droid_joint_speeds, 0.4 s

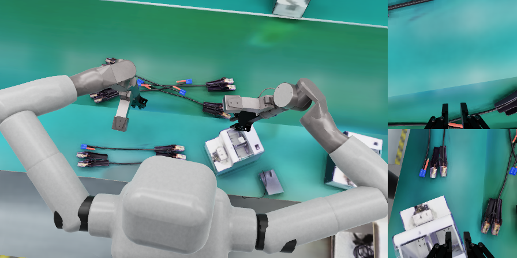R joints 103 68 -103 -113 40 28 66, 340 -150 217, -6 50 -86, 99 12 1, 17. L joints -108 39 130 -93 20 -43 -47, 418 207 82, 2 1 -100, 12 99 1, 17. Camera -16 -40 1217, 31 2 -95, 10 -99 1

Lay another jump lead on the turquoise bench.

[0.00, 0.00, 0.00, 0.00, 0.00, 0.00, 0.00, 0.75, 0.10, -0.06, -0.08, 0.32, -0.51, 0.34, -0.33, 0.74]
